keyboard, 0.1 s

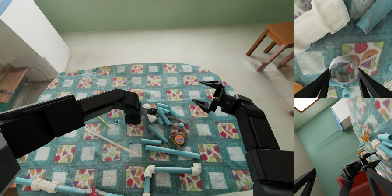R 213 490 314, -88 7 47, -19 85 -49, 88. L -76 616 240, 0 100 -2, -3 -2 -100, 47. Base. Camera 654, -2 86 50, 100 3 0

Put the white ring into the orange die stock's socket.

L> a8 r14 w10 q3 l1 x45
